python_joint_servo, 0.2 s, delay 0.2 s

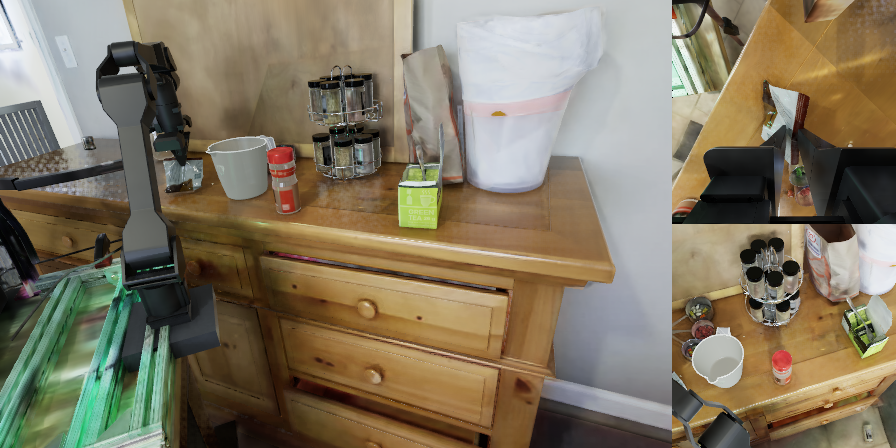R joints 83 121 116 -81 0 -89, 51 422 78, 1 9 -100, 14 99 9, 10. Camera 134 -593 347, 25 85 -46, 94 -32 -9
arm.servo_j([1.451, 2.106, 2.030, -1.406, -0.004, -1.554])
arm.gripper.move(0.010)

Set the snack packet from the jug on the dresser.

arm.servo_j([1.451, 2.094, 1.983, -1.366, -0.006, -1.560])
arm.gripper.move(0.005)
